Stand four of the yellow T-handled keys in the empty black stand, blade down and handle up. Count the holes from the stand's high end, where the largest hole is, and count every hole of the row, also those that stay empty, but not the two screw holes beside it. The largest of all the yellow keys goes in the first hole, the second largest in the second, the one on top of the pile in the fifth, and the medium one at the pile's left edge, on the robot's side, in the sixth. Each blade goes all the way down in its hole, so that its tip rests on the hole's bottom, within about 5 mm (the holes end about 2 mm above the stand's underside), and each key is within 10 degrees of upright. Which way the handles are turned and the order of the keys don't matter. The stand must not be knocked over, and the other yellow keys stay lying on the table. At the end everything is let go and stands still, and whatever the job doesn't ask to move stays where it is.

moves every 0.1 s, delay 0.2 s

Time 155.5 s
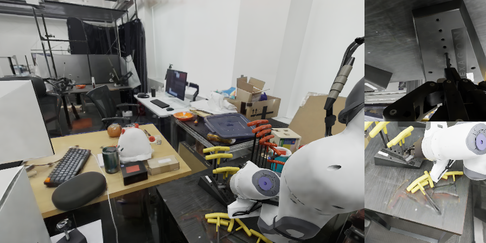C521 R552640409492568573400499490003e575523292

hold
R500501499500500499528
R500501499500500499528
R500501500500500499525
R502499500500500499515
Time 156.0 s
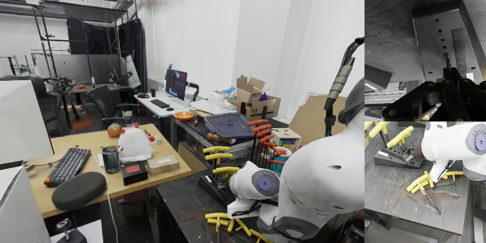C521 R552641409492568573400499491011e575523292

R504497500500500499506
R503496500
R503496500
R503496500
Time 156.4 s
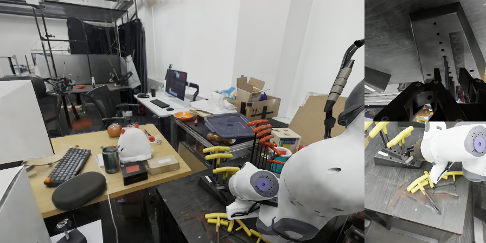C521 R551642409492568573400499490031e575523292

R503496500
R502496500
R501496500
R500496500
R500493489
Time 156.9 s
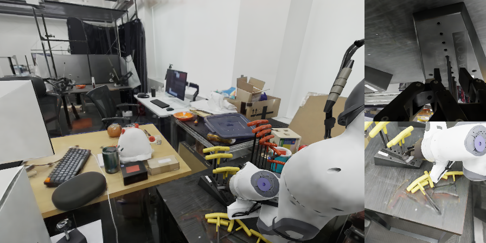C521 R552642409493568573400500491031e575523292

R501489478
R502484465
R504480458
R505480457
